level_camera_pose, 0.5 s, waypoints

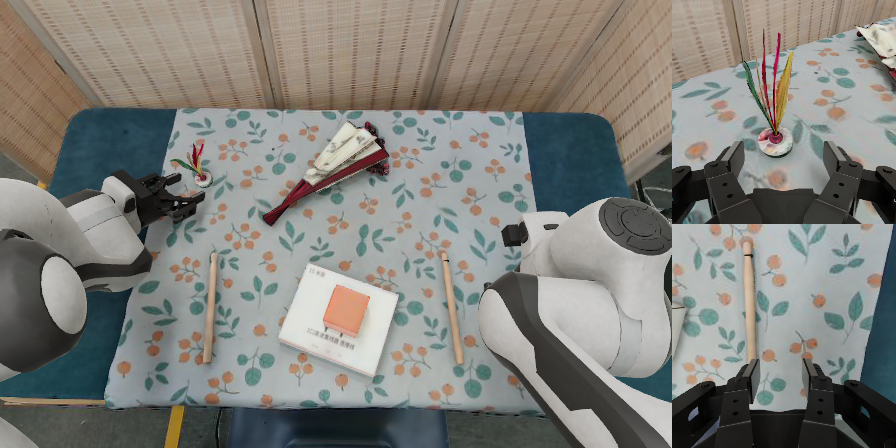R 292 695 155, 0 100 -1, 100 0 5, 38. L -350 821 450, 53 50 69, 79 0 -61, 70. Camera 864, -1 92 40, 100 1 0
R573674289500600499600500505038 L413705363553550569579500439070

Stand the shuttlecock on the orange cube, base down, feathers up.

R573674289500600500600500504038 L415711370553550569579500439070
